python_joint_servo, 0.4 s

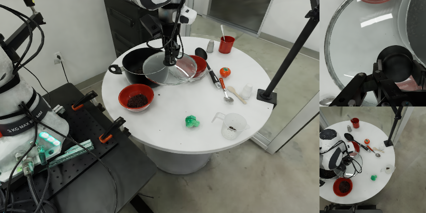R joints 6 22 -11 -129 10 150 12, 537 -50 183, -1 2 -100, 42 91 2, 47. Camera 61 -467 594, 45 47 -75, 69 -72 -4
arm.servo_j([0.102, 0.376, -0.192, -2.250, 0.174, 2.615, 0.208])
arm.gripper.move(0.047)

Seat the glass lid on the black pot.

arm.servo_j([0.224, 0.347, -0.194, -2.258, 0.115, 2.603, 0.397])
arm.gripper.move(0.006)
